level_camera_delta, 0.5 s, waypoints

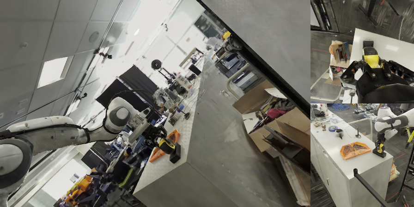R -189 236 782, 1 100 1, -98 1 22, 49. Camera 317, -8 7 99, 66 75 0

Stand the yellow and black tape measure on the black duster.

R500500499500500500525
